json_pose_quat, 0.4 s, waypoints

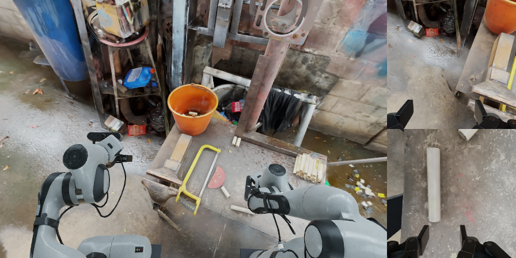R 279 -298 61, -11 1 -99, 97 -20 -11, 48. L 344 365 384, 45 0 -89, 3 -100 2, 90. Camera -90 42 1262, 57 1 -82, 5 -100 2
{"right": {"position": [0.279, -0.298, 0.061], "rotation": [0.039, -0.774, -0.631, 0.042], "gripper": 0.048}, "left": {"position": [0.344, 0.365, 0.384], "rotation": [0.006, 0.973, 0.017, 0.232], "gripper": 0.090}}

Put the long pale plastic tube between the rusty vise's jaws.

{"right": {"position": [0.253, -0.286, 0.021], "rotation": [0.065, -0.774, -0.627, 0.054]}}
